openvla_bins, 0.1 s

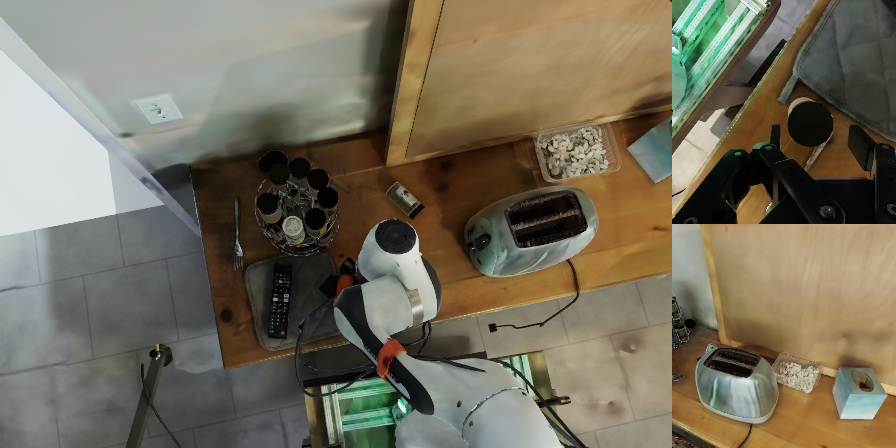R 58 158 1334, -12 40 91, -74 -65 19, 62. Camera 1448, 0 -23 -97

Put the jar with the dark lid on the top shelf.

128 128 128 128 128 128 179
